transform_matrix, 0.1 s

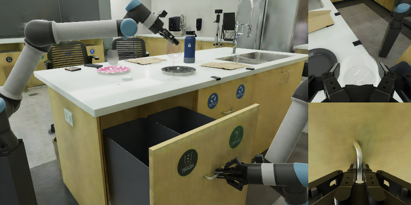R -214 -135 -243, 43 86 -28, -24 -19 -95, 8. L 301 3 213, 15 -75 -64, -98 -19 0, 71. Camera -981 119 325, 94 0 -33, -1 -100 -1
right matrix: 0.873 -0.239 0.425 -0.214 -0.472 -0.194 0.860 -0.135 -0.123 -0.952 -0.282 -0.243; gripper: 0.008
left matrix: 0.125 -0.981 0.149 0.301 -0.629 -0.195 -0.752 0.003 0.767 0.000 -0.642 0.213; gripper: 0.071

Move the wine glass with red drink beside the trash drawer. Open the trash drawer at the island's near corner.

right matrix: 0.877 -0.240 0.416 -0.218 -0.464 -0.197 0.864 -0.137 -0.125 -0.951 -0.284 -0.242; gripper: 0.000
left matrix: 0.124 -0.981 0.148 0.300 -0.628 -0.193 -0.754 0.002 0.768 0.000 -0.641 0.209; gripper: 0.031
